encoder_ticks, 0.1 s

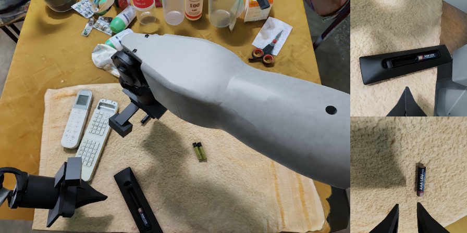R joints -56 -11 82 71 31 -8 80, 557 124 50, -1 0 -100, 61 79 0, 21. L joints -16 48 -11 -107 13 26 67, 350 222 59, -3 -76 -65, -92 -24 32, 0. Camera 338 41 584, 35 6 -93, 5 -100 -5
1416,1926,2987,2855,2401,1951,2956,21,1863,2599,1924,826,2192,2341,2806,0

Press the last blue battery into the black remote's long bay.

1417,1936,2990,2841,2407,1957,2947,29,1863,2599,1924,826,2192,2341,2806,0
